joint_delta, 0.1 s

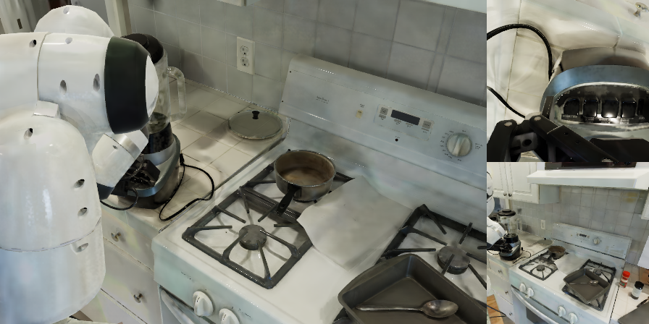R joints 50 15 11 -130 -56 162 72, 293 539 84, 38 25 -89, -62 78 -4, 85. Camera 6 -371 827, 44 67 -60, 84 -55 0

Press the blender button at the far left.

R491454519472548483462499
